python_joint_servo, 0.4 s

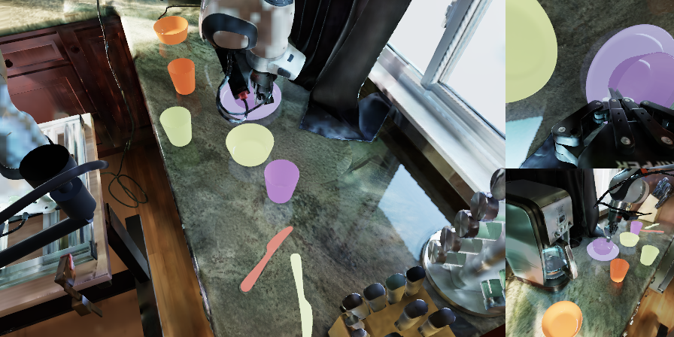R joints 5 17 -11 -117 24 131 -23, 584 -9 52, 0 25 -97, 0 97 25, 2. Camera 337 -672 679, 20 57 -80, 94 -34 -1
arm.servo_j([0.087, 0.298, -0.193, -2.049, 0.418, 2.295, -0.394])
arm.gripper.move(0.002)

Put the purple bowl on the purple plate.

arm.servo_j([0.085, 0.294, -0.191, -2.061, 0.420, 2.303, -0.398])
arm.gripper.move(0.000)
